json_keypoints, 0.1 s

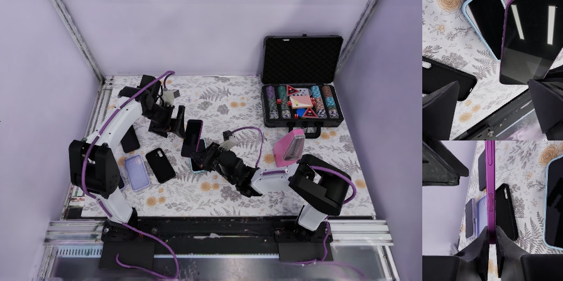R 249 78 131, 72 65 -24, 21 -53 -82, 8. L 320 155 162, 16 -47 -87, -31 -86 41, 86. Camera -171 6 965, 50 1 -87, 1 -100 -1
{"right": {"points": [162.7, 0.0, 160.0, 246.2, 85.6, 143.0, 252.0, 71.0, 120.0]}, "left": {"points": [300.4, 211.6, 265.6, 303.5, 109.7, 183.2, 335.8, 200.4, 139.9]}}

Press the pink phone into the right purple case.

{"right": {"points": [162.7, 0.0, 160.0, 247.1, 83.6, 139.8, 251.2, 73.0, 123.3]}, "left": {"points": [291.7, 177.7, 280.8, 296.9, 72.3, 203.1, 331.9, 160.1, 157.4]}}
